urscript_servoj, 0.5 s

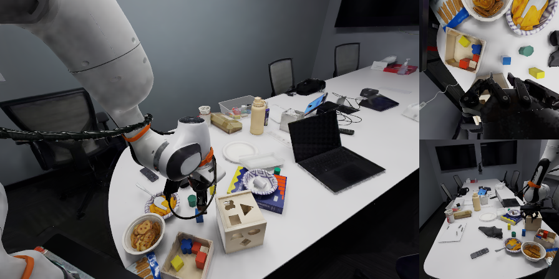R joints -29 15 4 -149 -12 163 52, 385 -173 132, -4 -2 -100, 92 38 -5, 46. Camera 33 -380 683, 76 35 -55, 38 -92 -7
servoj([-0.5084, 0.2612, 0.0714, -2.6067, -0.2051, 2.8406, 0.9147])
rq_move(120)

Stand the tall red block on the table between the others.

servoj([-0.6383, 0.0683, 0.0635, -2.8460, -0.0860, 2.9192, 0.7530])
rq_move(119)
